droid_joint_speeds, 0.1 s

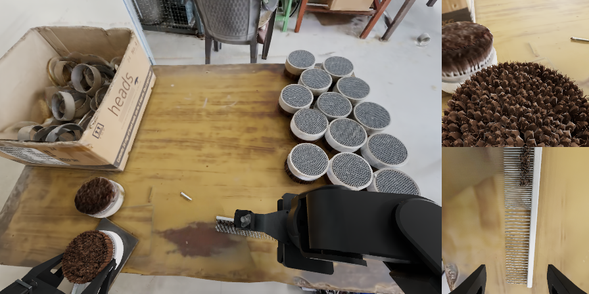R joints -45 20 52 -60 -37 56 76, 469 -127 47, -2 7 -100, 100 -8 -3, 48. L joints -8 -18 -5 91 16 -9 -16, 409 234 40, 88 -23 -42, -26 -97 0, 76. Camera 444 -28 443, 46 8 -89, 6 -100 -6

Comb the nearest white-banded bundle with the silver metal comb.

[0.02, 0.03, 0.00, -0.02, -0.01, -0.01, 0.01, 0.50, 0.00, 0.00, 0.00, 0.00, 0.00, 0.00, 0.00, 0.40]
